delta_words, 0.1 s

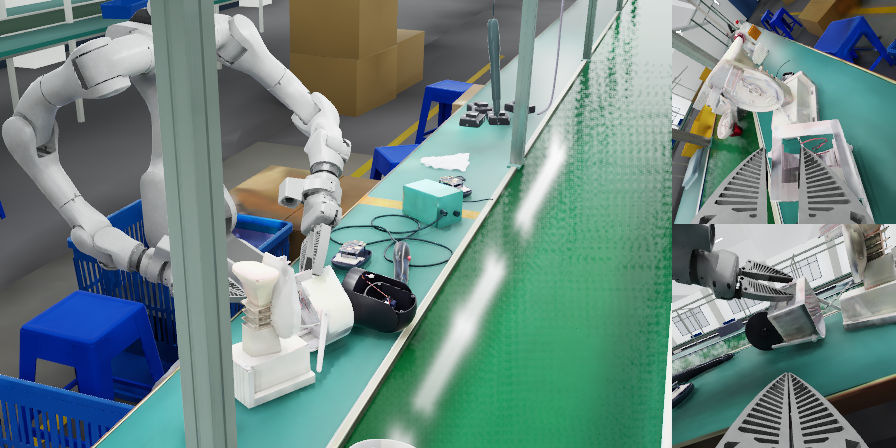R -211 850 1662, 92 21 -32, -37 36 -85, 0. L -51 736 1542, -10 54 -84, -49 71 51, 43. Camera 888, 0 38 93, 100 0 0

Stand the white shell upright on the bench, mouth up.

R right 0 L right 1 down 5 near 22 tipnear 1 tipright 1 open 1
